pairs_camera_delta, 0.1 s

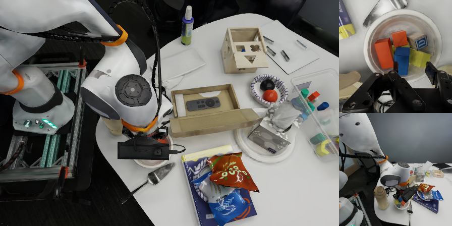R -75 87 739, -2 38 92, -100 -4 0, 50. Camera 804, 0 -45 -89

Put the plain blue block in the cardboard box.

position x=+7 y=+6 z=+2 rotation rx=-0.4 ry=+0.0 rz=-0.5 grip=+1
